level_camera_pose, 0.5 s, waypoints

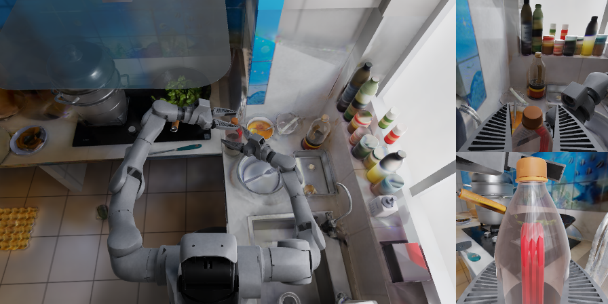R 33 1186 751, -75 21 63, 65 0 76, 106. L 48 1050 737, 93 34 12, 13 -1 -99, 70. Camera 1322, 2 88 48, 100 -2 0
R508796438425521563565500576106 L512762434593534512513499401070

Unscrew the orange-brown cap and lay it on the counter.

R508796438425521563565500576065 L512762434593534512513500401069
